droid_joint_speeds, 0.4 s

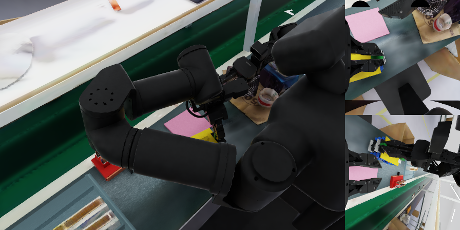R joints -31 -84 59 -132 -41 -4 29, 324 -65 171, 14 89 -44, 98 -5 21, 29. L joints 78 144 81 -140 59 65 -33, 227 11 119, -11 -22 -97, -88 47 -1, 9. Camera -56 497 862, 47 -44 -77, -69 -73 0

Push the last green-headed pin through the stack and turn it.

[0.00, 0.00, 0.00, 0.00, 0.00, 0.00, 0.00, 0.72, 0.14, 0.02, 0.25, 0.13, 1.01, 0.31, 1.00, 1.00]
